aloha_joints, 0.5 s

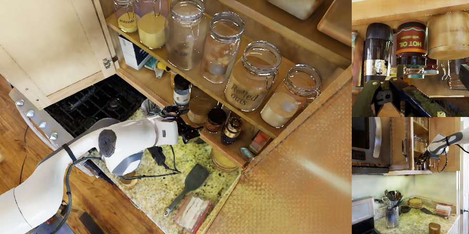R joints -25 11 12 -90 -4 156 2, 780 -185 622, 81 -19 -55, 23 97 -1, 78. Camera 463 -385 1361, 34 31 -89, 68 -73 1
[-0.429, 0.183, 0.208, -1.562, -0.065, 2.731, 0.030, 0.88]

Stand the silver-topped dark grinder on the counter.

[-0.463, 0.192, 0.159, -1.609, -0.070, 2.883, 0.046, 0.88]
